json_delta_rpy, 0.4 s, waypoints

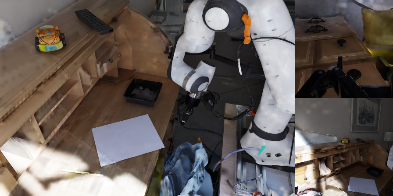R 332 -150 -78, 21 17 -96, 1 98 18, 55. Camera 266 716 803, 22 -73 -65, -96 -29 0

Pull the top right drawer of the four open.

{"arm": {"position": {"x": 6.7, "y": 0.1, "z": 2.5}, "rotation": {"roll": -0.2, "pitch": -1.6, "yaw": 0.4}}}
